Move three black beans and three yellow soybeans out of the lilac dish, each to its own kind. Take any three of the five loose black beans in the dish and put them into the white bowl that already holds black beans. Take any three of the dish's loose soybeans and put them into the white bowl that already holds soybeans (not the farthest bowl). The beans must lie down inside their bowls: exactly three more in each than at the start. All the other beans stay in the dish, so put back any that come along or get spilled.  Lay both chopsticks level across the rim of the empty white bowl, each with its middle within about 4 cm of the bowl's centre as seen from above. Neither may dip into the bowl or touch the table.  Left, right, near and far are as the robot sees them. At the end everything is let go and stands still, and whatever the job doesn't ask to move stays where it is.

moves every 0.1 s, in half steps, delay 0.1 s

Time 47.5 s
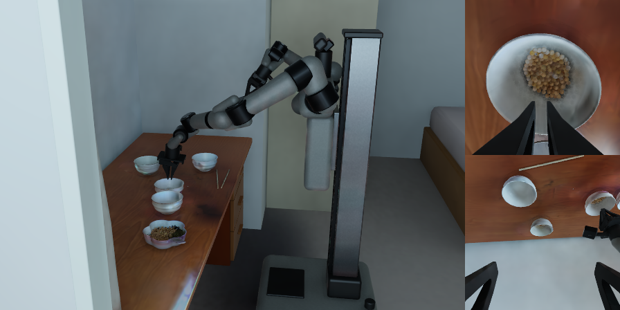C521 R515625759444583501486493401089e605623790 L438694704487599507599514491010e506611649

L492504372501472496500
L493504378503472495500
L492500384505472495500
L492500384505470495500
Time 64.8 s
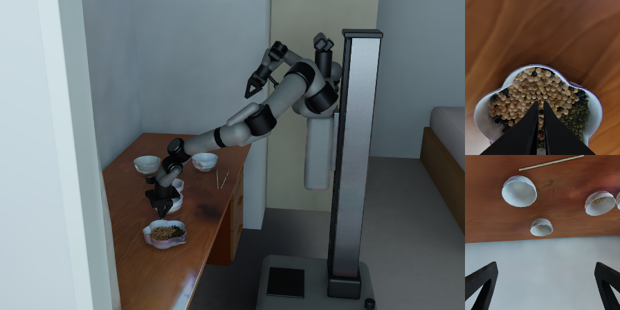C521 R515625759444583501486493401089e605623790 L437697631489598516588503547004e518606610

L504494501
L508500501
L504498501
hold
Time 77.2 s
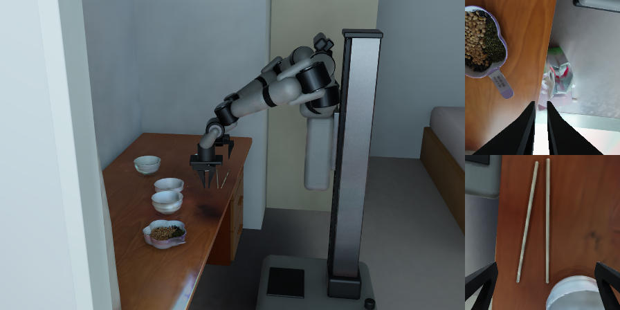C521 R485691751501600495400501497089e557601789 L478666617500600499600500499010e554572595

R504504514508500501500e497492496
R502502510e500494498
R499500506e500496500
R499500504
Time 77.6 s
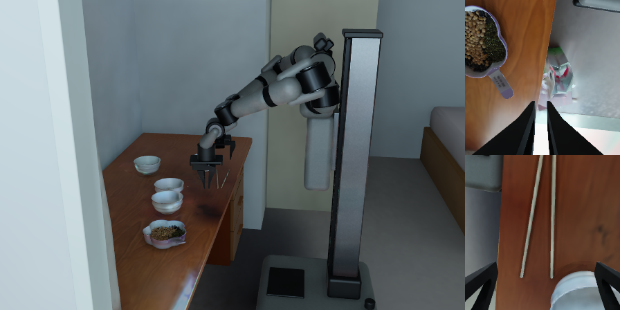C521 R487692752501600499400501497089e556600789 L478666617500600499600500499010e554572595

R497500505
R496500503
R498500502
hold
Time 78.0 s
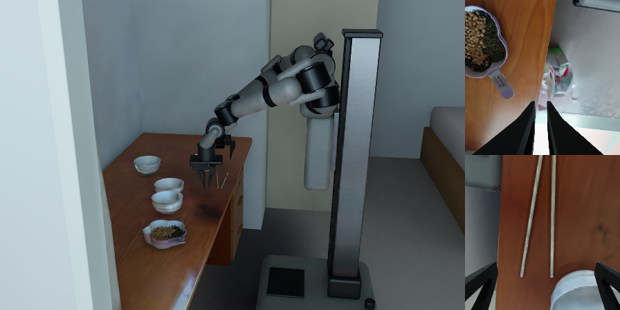C521 R486692753501600499400501497089e556599789 L478666617500600499600500499010e554572595

hold
hold
R498516500502500500460
R500534502502500500460
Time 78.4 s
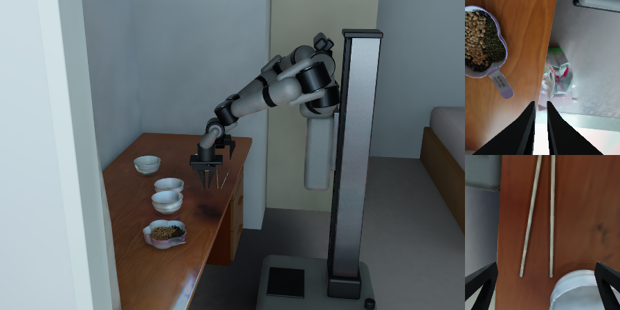C521 R486693753500600500400500497083e556600789 L478666617500600499600500499010e554572595

R502546500500500500460
R507554495498500498470
R505552495500500498486
R503548493
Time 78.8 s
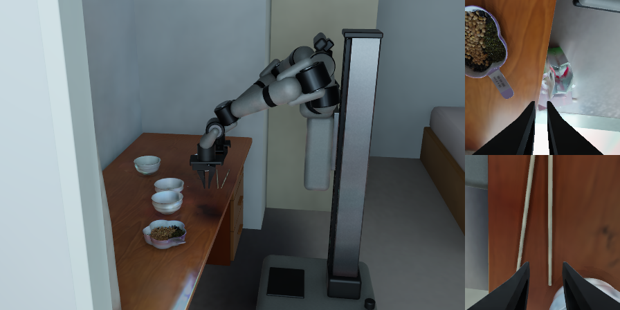C521 R486700754499600501400499498028e554604788 L478666617500600499600500499010e554572595

R503536493
R505530495
R504516497
R501508496
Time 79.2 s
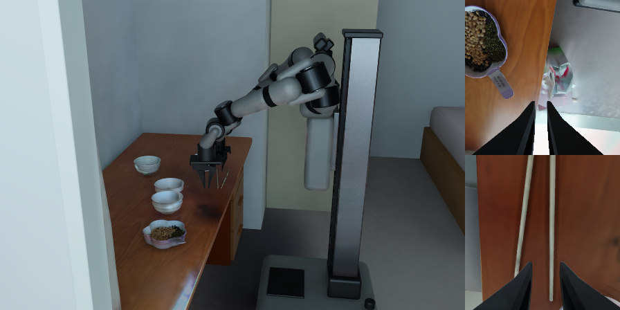C521 R486706754500600501400500498025e553608787 L478666617500600499600500499010e554572595

R501504496
R501504496
R502504498
hold
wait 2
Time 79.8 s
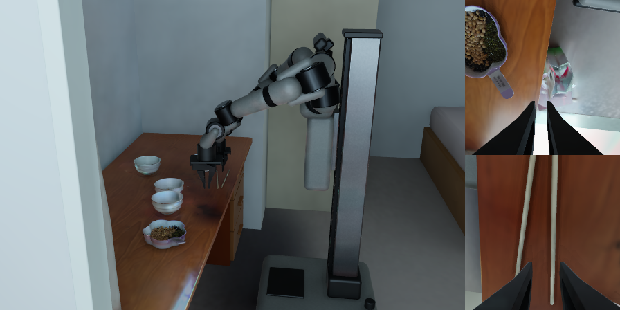C521 R486707754500600501400500497025e553608787 L478666617500600499600500499010e554572595

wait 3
R497502496
R495506495
R495508493500498500500
R495508493
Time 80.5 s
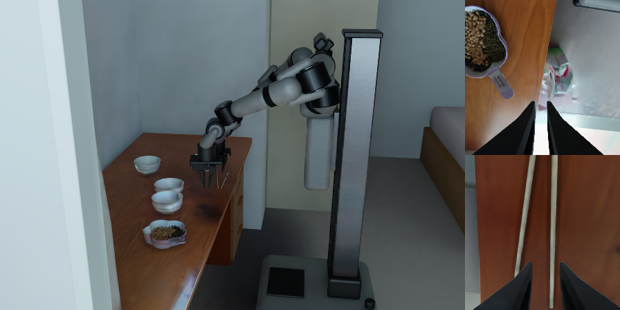C521 R486708753500600501400500497025e552609786 L478666617500600499600500499010e554572595

R495506493
R495508495498498500500
R497510496
R496508499
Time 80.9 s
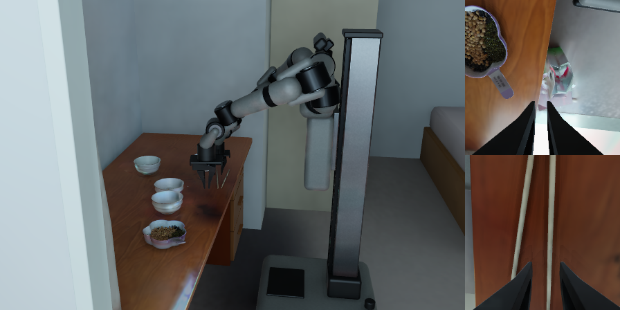C521 R485710751500600500400500495025e551611786 L478666617500600499600500499010e554572595

R495508497
R495508497
R496508501
R498508500
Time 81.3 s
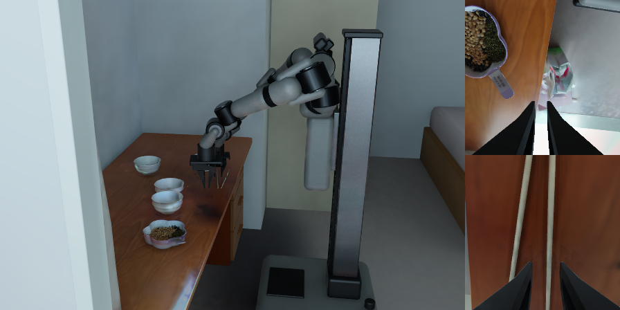C521 R485712751500600500400500495025e551612785 L478666617500600499600500499010e554572595

R496506501
R496506501
R496506501
R498506500
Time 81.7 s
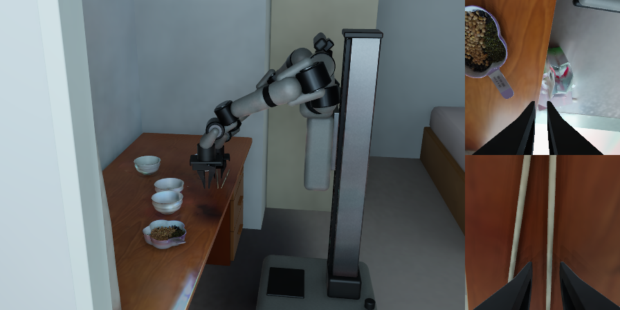C521 R485714751500600500400500495025e550613785 L478666617500600499600500499010e554572595

R498504498
R496504499
R496504501
R498504500
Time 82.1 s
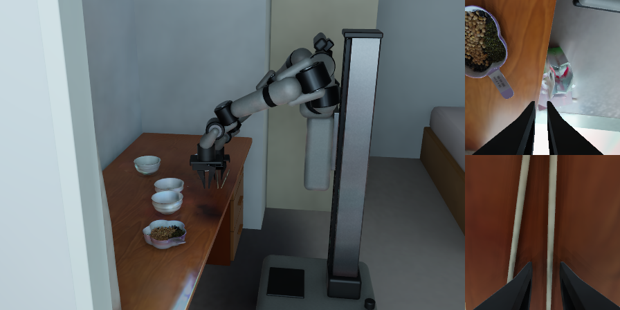C521 R485715751500600500400500495025e550614785 L478666617500600499600500499010e554572595

R498504500
R500500500
hold
R500498500
R502498500
hold
R500498502500500500480
R500496500500500500480
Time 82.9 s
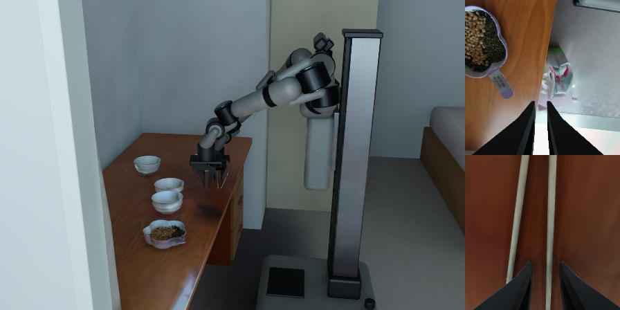C521 R485715751500600500400500495020e550614785 L478666617500600499600500499010e554572595

R500496500500500500490
hold
R500492500
R502488502
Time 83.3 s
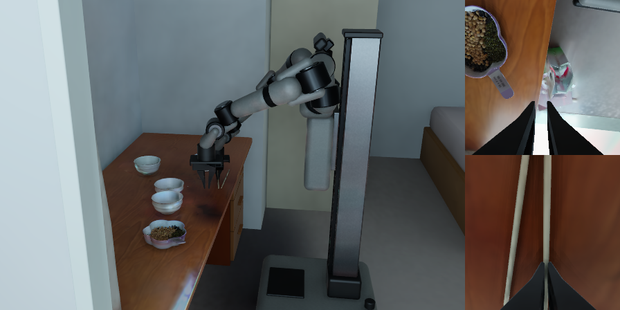C521 R485715751500600500400500495003e550614785 L478666617500600499600500499010e554572595

R502474502
R500458502
R500442502
R503436504
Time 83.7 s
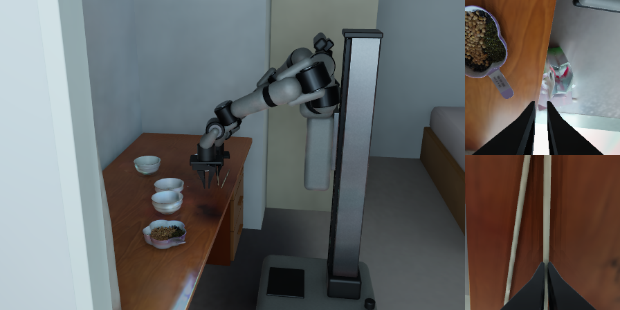C521 R484709750499600500400499494003e551611786 L478666617500600499600500499010e554572595

R505432505
R503430506
R503458504
R503486504
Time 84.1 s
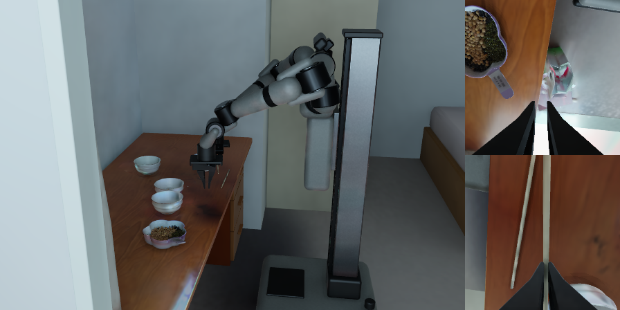C521 R484696751498600500400498494004e553603787 L478666617500600499600500499010e554572595

R506502501
R508502501
R508502501
R508502501
R504502501
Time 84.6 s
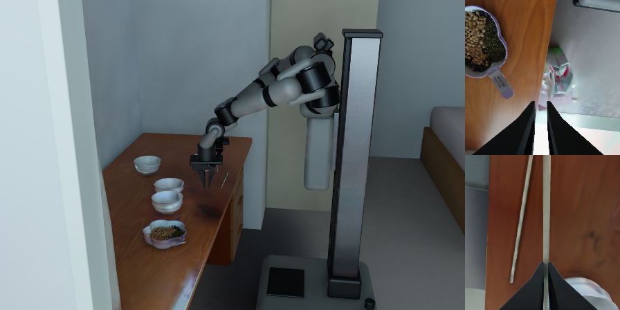C521 R484695751498600500400499494004e554602788 L478666617500600499600500499010e554572595

hold
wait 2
R491496522500504500500
R480490544500510500500
R463484573500516500500
